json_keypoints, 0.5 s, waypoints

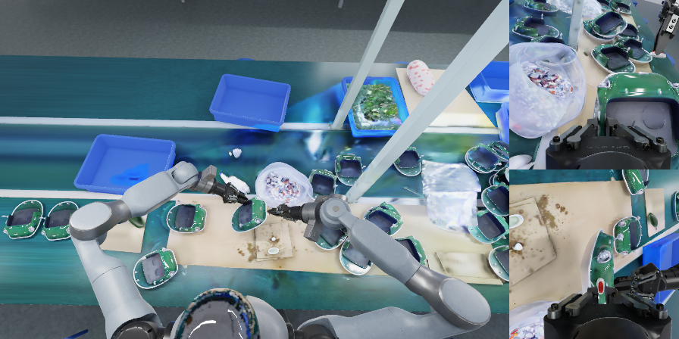R 422 -117 231, 26 64 -72, 19 70 69, 11. L 496 -24 151, -12 -80 -59, -98 -1 21, 14. Camera 77 -50 1233, 47 0 -88, 2 -100 1
{"right": {"points": [390.9, -193.4, 318.3, 419.0, -127.5, 220.9, 424.8, -106.0, 241.8]}, "left": {"points": [510.5, 72.2, 222.0, 479.5, -23.8, 154.9, 512.4, -23.5, 147.7]}}

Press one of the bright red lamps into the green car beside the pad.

{"right": {"points": [390.9, -191.7, 314.8, 419.9, -121.8, 221.2, 423.8, -107.8, 234.9]}, "left": {"points": [509.8, 72.2, 221.1, 485.6, -24.0, 152.7, 505.2, -23.8, 148.5]}}
